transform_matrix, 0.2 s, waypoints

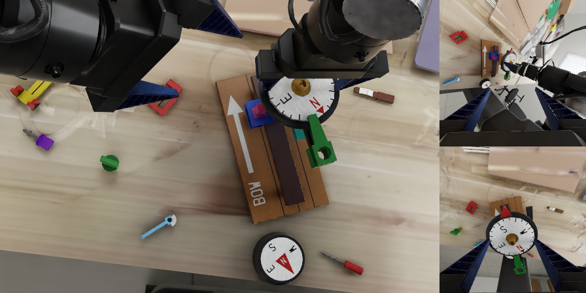R 343 45 165, -5 4 -100, 15 -99 -5, 97. L 306 194 315, 19 -72 -67, 47 -53 70, 103. Camera 126 220 847, 17 -10 -98, 9 -99 12
right matrix: 0.987 0.150 -0.050 0.343 0.152 -0.988 0.042 0.045 -0.043 -0.049 -0.998 0.165; gripper: 0.097
left matrix: 0.861 0.472 0.188 0.306 0.450 -0.534 -0.716 0.194 -0.237 0.701 -0.673 0.315; gripper: 0.103

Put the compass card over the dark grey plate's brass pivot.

right matrix: 0.988 0.150 -0.041 0.343 0.152 -0.987 0.044 0.045 -0.034 -0.050 -0.998 0.165; gripper: 0.103
left matrix: 0.862 0.471 0.191 0.307 0.451 -0.536 -0.714 0.194 -0.234 0.701 -0.674 0.316
